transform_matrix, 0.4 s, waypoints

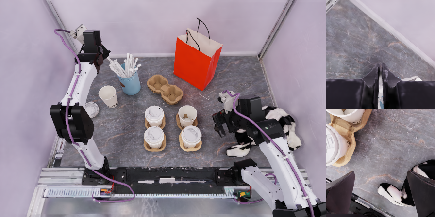R 193 -226 184, 56 36 -74, 54 -84 1, 85. L 525 323 271, 83 29 -48, 49 -79 37, 4. Camera -172 4 953, 49 3 -87, 1 -100 -3
right matrix: 0.622 0.542 0.565 0.193 0.407 -0.840 0.359 -0.226 0.669 0.006 -0.743 0.184; gripper: 0.085
left matrix: 0.272 0.494 0.826 0.525 0.542 -0.788 0.292 0.323 0.795 0.368 -0.482 0.271; gripper: 0.004

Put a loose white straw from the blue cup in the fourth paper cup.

right matrix: 0.489 0.505 0.711 0.220 0.293 -0.863 0.411 -0.273 0.821 0.007 -0.570 0.201; gripper: 0.086
left matrix: 0.248 0.354 0.902 0.521 0.504 -0.842 0.192 0.325 0.827 0.407 -0.387 0.307; gripper: 0.001
